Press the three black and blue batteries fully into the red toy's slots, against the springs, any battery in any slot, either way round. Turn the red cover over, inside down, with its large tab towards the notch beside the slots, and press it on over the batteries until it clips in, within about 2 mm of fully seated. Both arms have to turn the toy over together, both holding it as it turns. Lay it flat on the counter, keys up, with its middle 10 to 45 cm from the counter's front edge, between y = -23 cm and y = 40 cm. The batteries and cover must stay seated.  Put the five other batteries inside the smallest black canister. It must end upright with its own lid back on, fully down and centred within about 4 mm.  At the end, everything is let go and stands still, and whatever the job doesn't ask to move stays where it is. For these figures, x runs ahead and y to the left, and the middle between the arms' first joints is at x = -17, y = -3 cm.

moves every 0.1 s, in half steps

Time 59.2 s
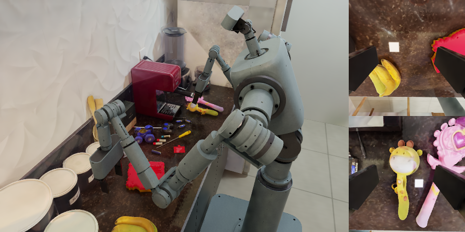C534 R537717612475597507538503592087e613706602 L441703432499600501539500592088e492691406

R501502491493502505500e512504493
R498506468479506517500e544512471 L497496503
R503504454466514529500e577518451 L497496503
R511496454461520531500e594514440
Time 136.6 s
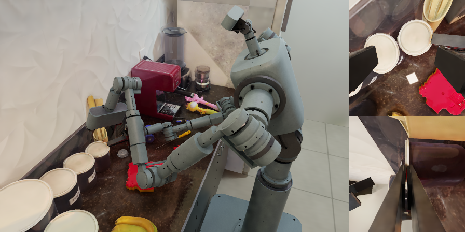C534 R422711498413500451500600501002e577698547 L420685480461591516575521563089e478677414

R500504500499500503500
R500506500
hold
hold
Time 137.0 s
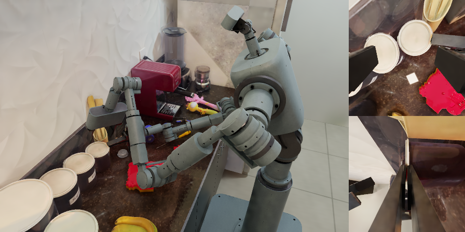C534 R422711498413499451499600500002e577697546 L420685480461591516575521563089e478677414

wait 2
R500496500498500501515
R499490498498500501515
R505494502500500500509
R509498505
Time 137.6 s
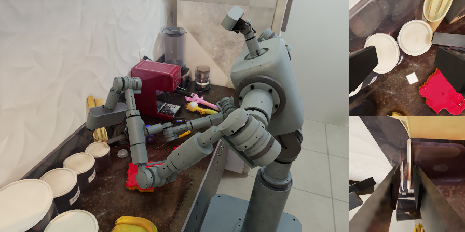C534 R422710498413499451499600500018e577697546 L420685480461591516575521563089e478677414

R509500505
R509500505
R514486507500500500531e516516528
R520474511500500500531e522522543
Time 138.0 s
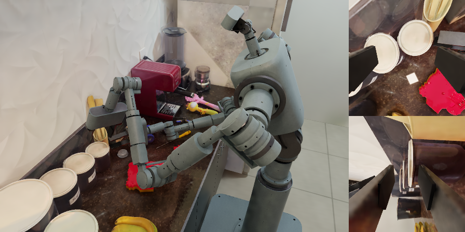C534 R425708500413499451499600500044e580700550 L420685480461591516575521563089e478677414

R514484507502500499513
R503496503
hold
hold
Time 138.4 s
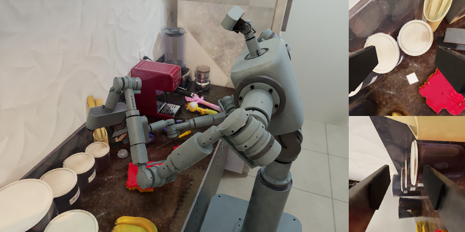C534 R426707501413499451499600500050e582702553 L420685480461591516575521563089e478677414

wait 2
R509496501496500502500e510502492
R529484503488500503500e534510482
R556474516482500503500e562520472
R580468536478504505500e590522461
